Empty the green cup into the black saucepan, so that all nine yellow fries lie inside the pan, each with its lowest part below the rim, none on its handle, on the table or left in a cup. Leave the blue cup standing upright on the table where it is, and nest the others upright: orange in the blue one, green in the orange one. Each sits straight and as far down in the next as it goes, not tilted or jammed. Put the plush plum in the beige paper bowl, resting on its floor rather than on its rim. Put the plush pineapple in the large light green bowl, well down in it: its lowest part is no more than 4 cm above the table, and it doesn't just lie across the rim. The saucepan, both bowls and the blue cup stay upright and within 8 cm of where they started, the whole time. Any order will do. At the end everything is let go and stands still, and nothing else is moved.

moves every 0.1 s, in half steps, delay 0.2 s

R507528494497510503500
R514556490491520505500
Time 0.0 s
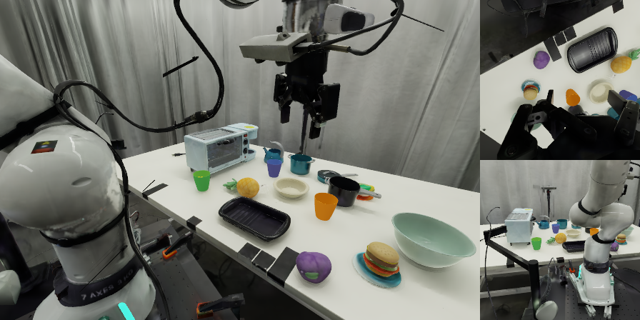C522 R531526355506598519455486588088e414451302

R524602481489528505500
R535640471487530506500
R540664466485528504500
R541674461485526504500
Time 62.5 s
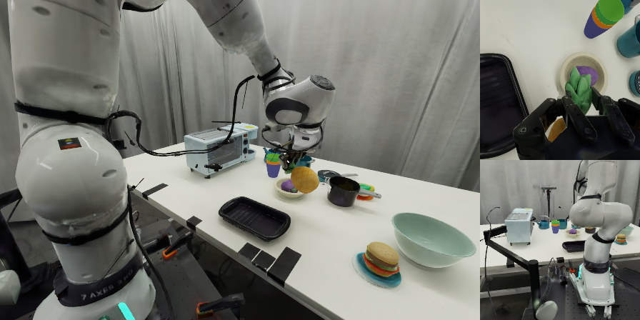C522 R552575422496586550586478545036e466456345

R659456444532538510490
R665462442531538508490
R666468442529540508490
R668470441529540508490
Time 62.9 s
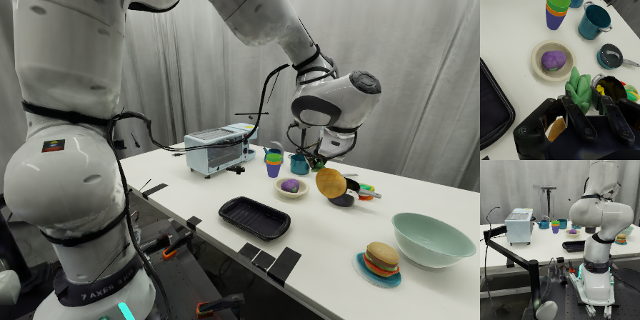C522 R574568410507577563595475521036e472457341

R668472441531538508490
R670474441532538510490
R671476436532540510490
R673480436532540510490
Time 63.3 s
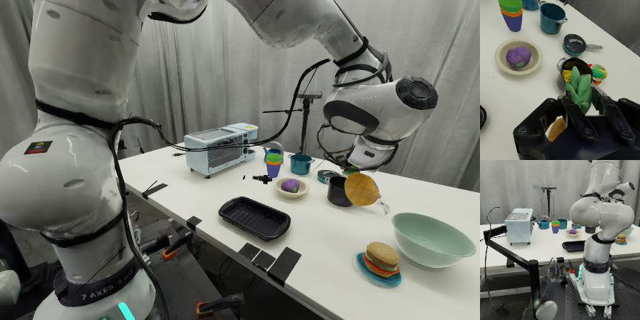C522 R597565397520568571597476495036e481462339

R672484434532542512490
R671488434534542511490
R655496439532536510490
R642504443530532510490
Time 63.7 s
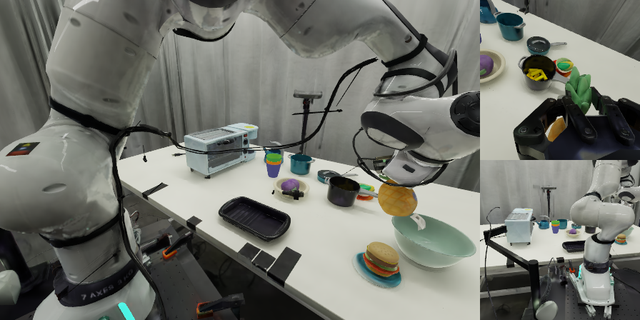C522 R620563383536557573593481469036e491470336

R605512461523522508490
R576516476517514508490
R548510499512506507490
R530500516510502505490
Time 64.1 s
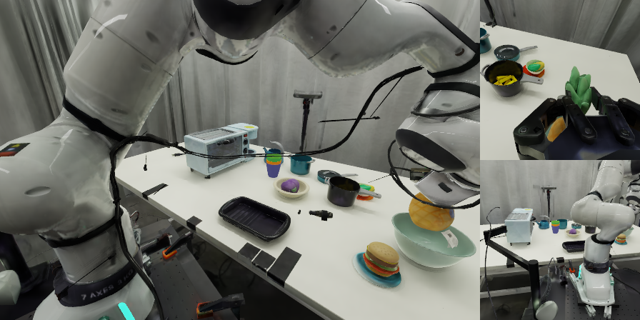C522 R636565371547551573587487453036e499478334

R519490524507498504490
R513486525507498504490
R511486524507496504490
R509488524505496505490
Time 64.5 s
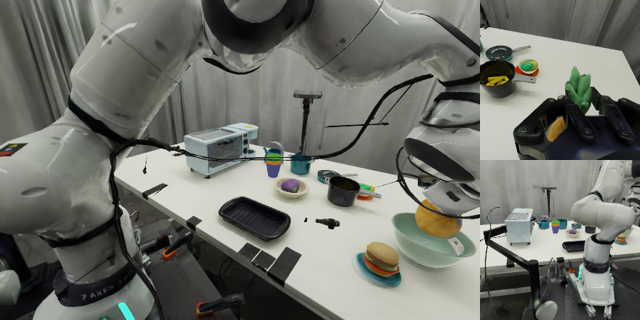C522 R638567370548550572587488451036e501481333

R507492519
R506500513
R502504506
R499506502
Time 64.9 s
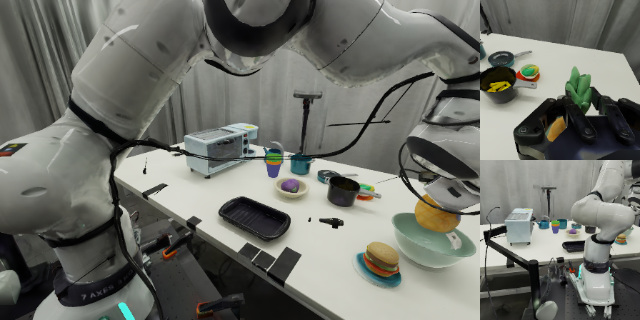C522 R639564373546548575587491452036e502482333

R496504501
R496502499
hold
hold
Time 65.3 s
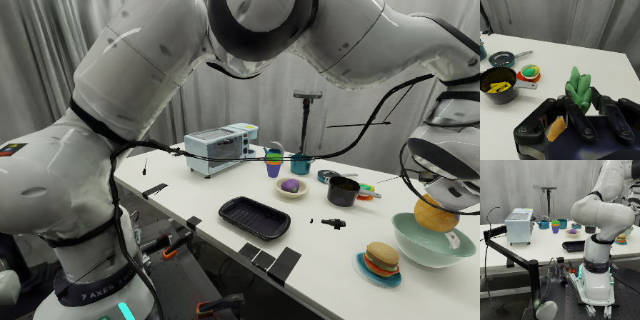C522 R640565373545549575588491452036e503483333

R497498497
R497498497
hold
hold
hold
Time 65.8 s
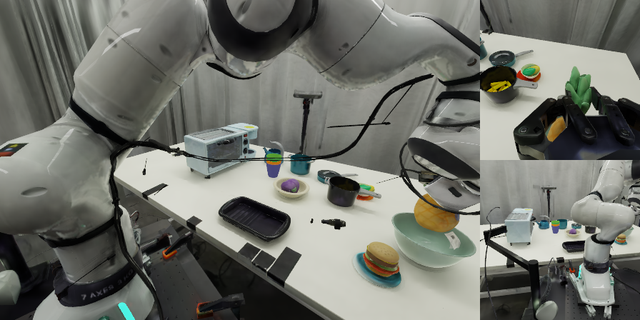C522 R640565373545549574588491453036e503483333

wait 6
R498524501
R498550501
R498574501
R502590501
R507590502
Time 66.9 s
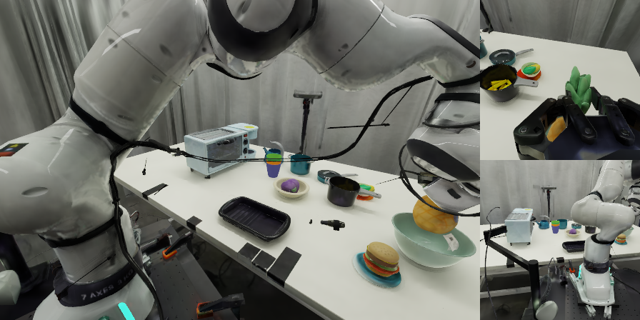C522 R638569373544550574588493453036e503484334

R512582505502502493490
R518570503504502491490
R521560502504502491490
R525550499504502491490
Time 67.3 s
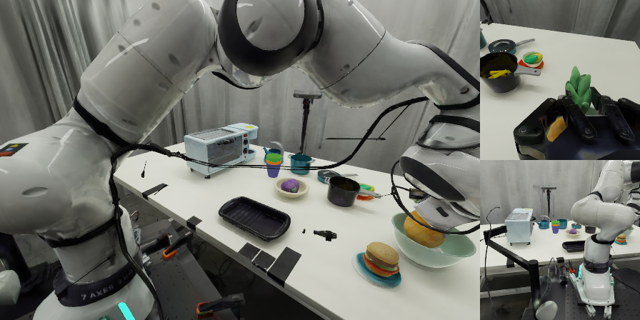C522 R636581373543551574588494453036e505488334

R527544499502502491490
R529530498501502489490
R529518500503502489490
R529510500503502489490
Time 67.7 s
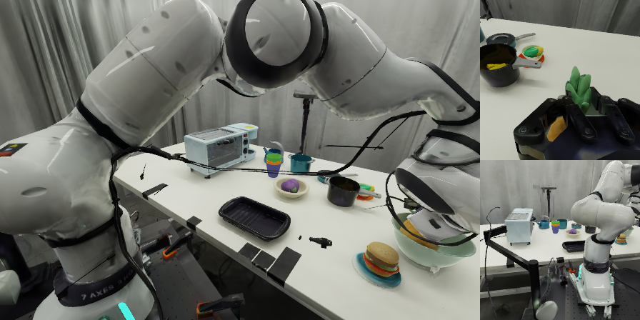C522 R636587373543552574588494453036e507491335

R527508499504504491490
R527506499504504491529
R525508499502504491529
R522510496502502493529
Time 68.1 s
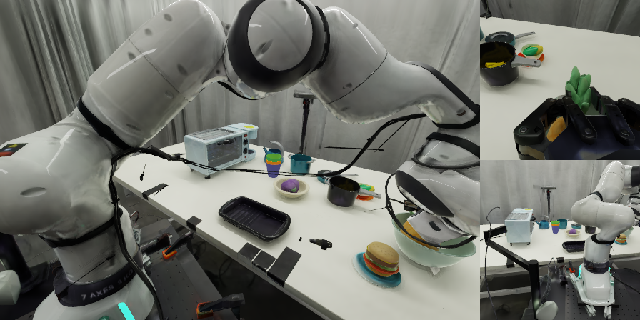C522 R637587374543550575588493453036e508492334

R516510498501502496522
R510508497499502498513
R504504501498502499505
hold
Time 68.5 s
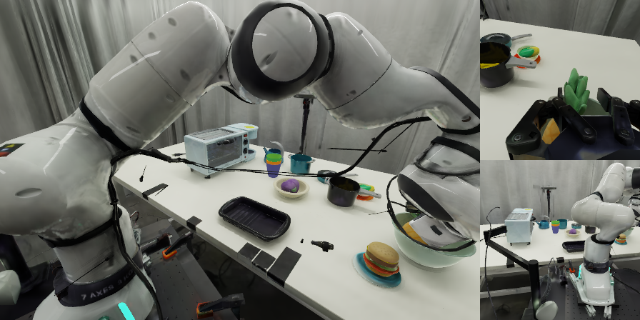C522 R639589373546548575587491452065e509494333

R497496503
R496496501
R496498499
R494498500
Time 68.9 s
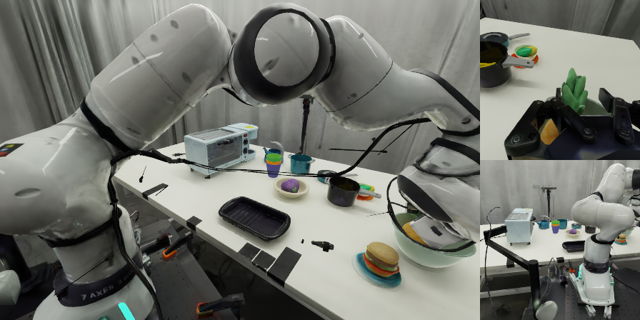C522 R640589373546548574587491452064e509495333

R494498500
R494498500
R494498500
R496498499
R495498497
R495498497
R495498497
R495498497
R494500500
R494500500
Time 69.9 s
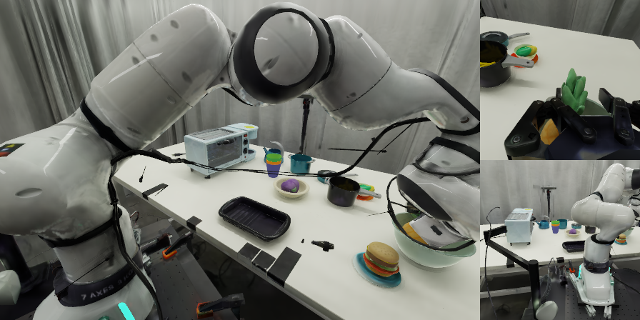C522 R640589373546549574587490452064e509494334

R496500501
hold
hold
hold
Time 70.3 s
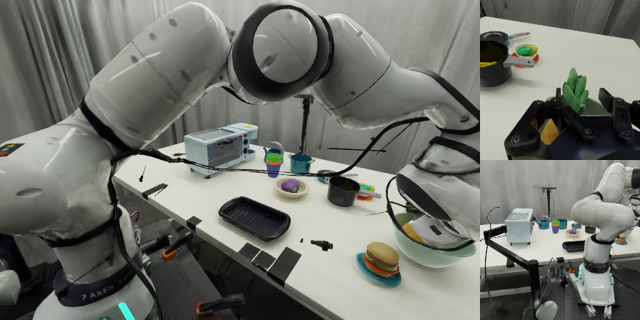C522 R639589373546549574587490452064e509493333

R496478495
R492458488
R488436481
R483424476
R472406467
R461394459
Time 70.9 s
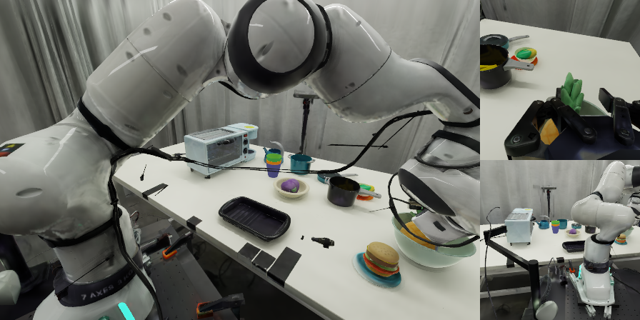C522 R639582371548549573586489451064e506489333

R454390457503496503500
R452390457504494505500
R457412467504494505500
R461434474504494505500
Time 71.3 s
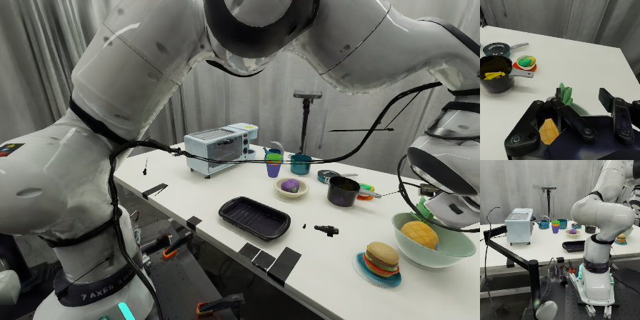C522 R637566364549549573586488450064e501480331

R471464487503494503500
R480486495503494503500
R486500502501494504500
R490504503501494504500
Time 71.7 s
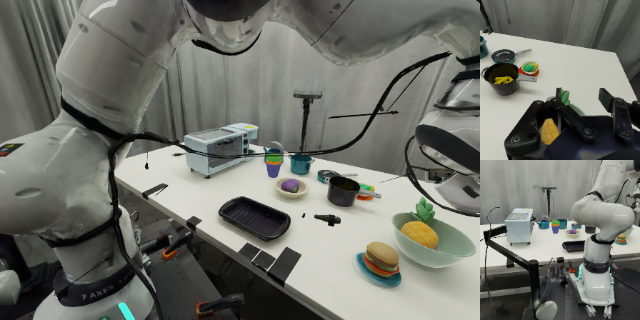C522 R633558361548548573586489450064e496473329

R495502504501494504500
R497498503503494503500
R499496502
R502496499
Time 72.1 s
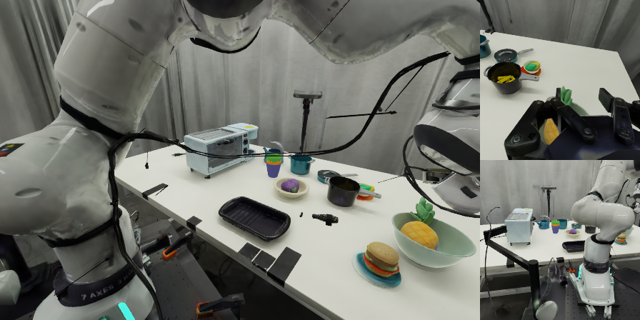C522 R631559361547549574587490452064e496473329

R506496498
R506496500
R507496504
R507498504
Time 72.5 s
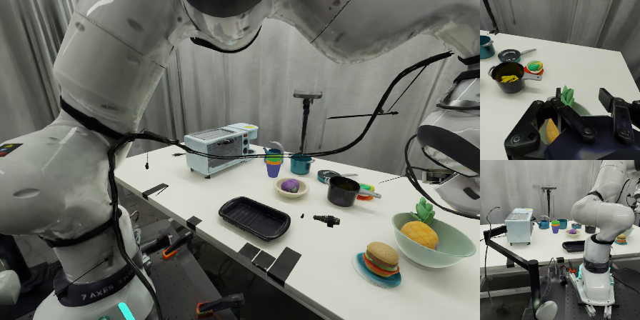C522 R631558361545549575588491452064e496473328

R505502503
R504504501
R504506499
R503506497
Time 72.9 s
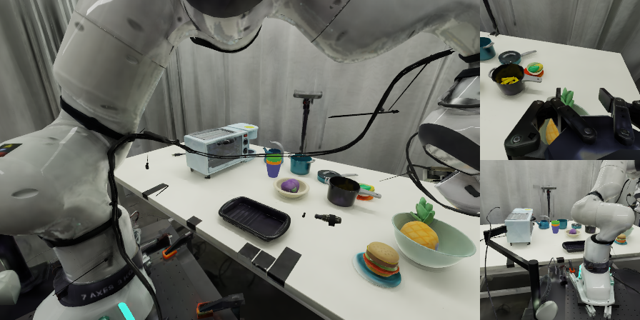C522 R631557361545548575588491453064e496473328

R503506497
R504506499
R504506499
R502504501
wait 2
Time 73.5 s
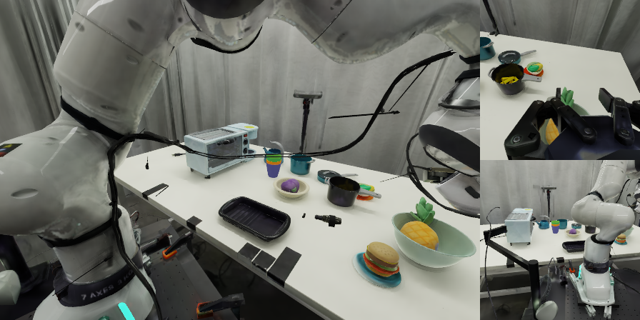C522 R632558361545548575588492453064e496473328

hold
hold
hold
hold
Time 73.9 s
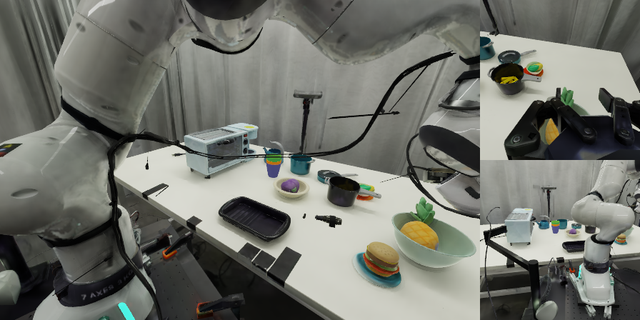C522 R632558361545548575588492453064e496473328

hold
hold
hold
hold
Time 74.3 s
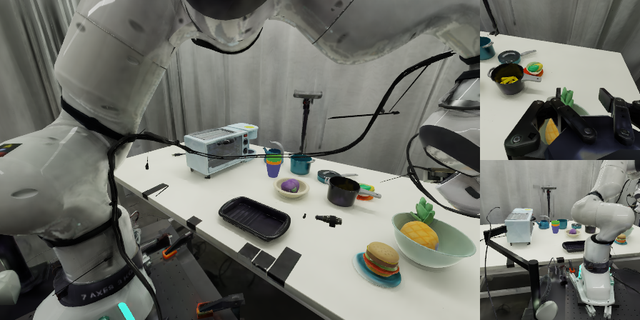C522 R632558361545548575588491453064e496473328

hold
hold
hold
hold
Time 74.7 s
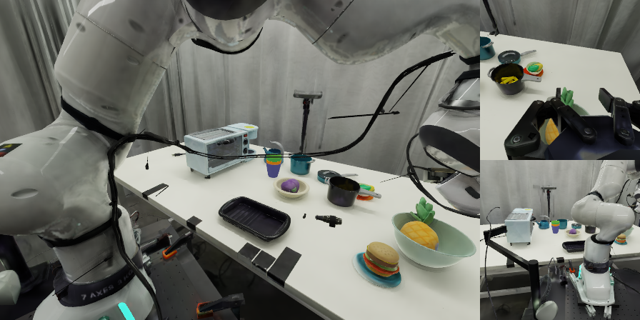C522 R632558361545548575588491453064e496473328

done
